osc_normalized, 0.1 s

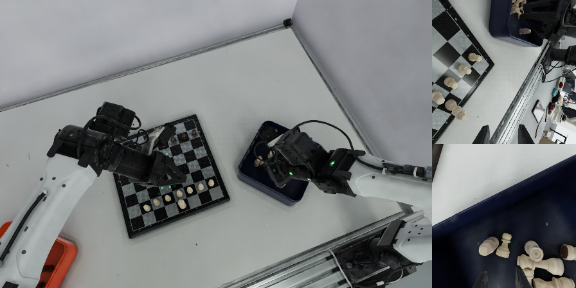R 302 -237 54, 47 21 -86, 24 -97 -10, 26. L 318 11 162, -36 -66 -66, -42 -52 74, 25. Camera 127 -12 771, 36 -14 -92, -36 -93 0

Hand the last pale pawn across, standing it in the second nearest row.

[0.009, 0.008, -0.028, 0.000, 0.000, 0.000, 0.46, 0.000, 0.000, 0.000, 0.000, 0.000, 0.000, 0.45]
